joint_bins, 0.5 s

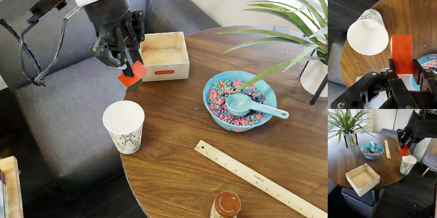R joints 15 -15 9 -121 -18 111 80, 487 144 206, 19 -24 -95, 78 62 0, 30. Camera 394 -283 639, 21 56 -80, 94 -35 0

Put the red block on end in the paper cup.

127 115 129 107 115 138 133 0
